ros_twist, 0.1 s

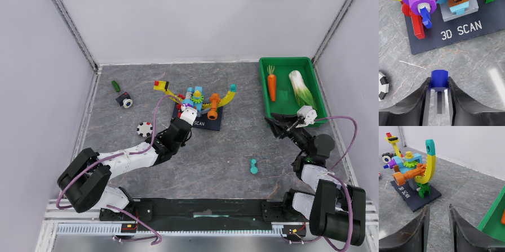R 295 -234 202, 75 64 15, 65 -76 0, 24. L 300 101 87, 80 -19 -57, -36 -91 -22, 21. Camera -149 24 948, 48 4 -88, 1 -100 -4

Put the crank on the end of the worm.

right_twist: {linear: {x: 0.000, y: 0.000, z: 0.000}, angular: {x: 0.00, y: 0.00, z: 0.00}}
right_gripper: {position: 0.024}
left_twist: {linear: {x: -0.017, y: -0.015, z: 0.027}, angular: {x: -0.42, y: -0.37, z: 0.26}}
left_gripper: {position: 0.008}
